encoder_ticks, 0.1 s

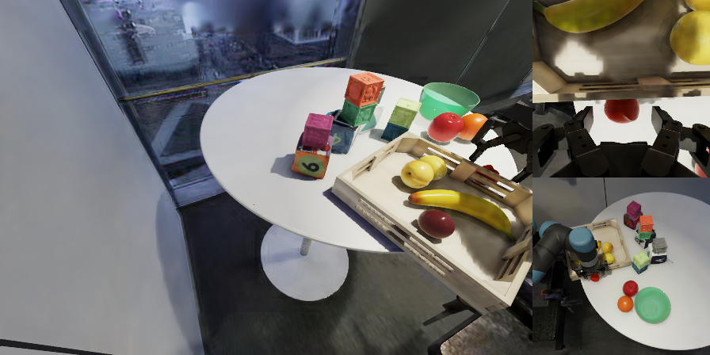R joints -209 -88 139 -141 -90 -129, 383 -61 50, 0 0 -100, 99 17 0, 66. Camera 284 534 378, 63 -28 -73, -41 -91 -1
-332,1052,3628,441,1024,582,66

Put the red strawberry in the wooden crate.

-331,1086,3640,394,1024,584,55
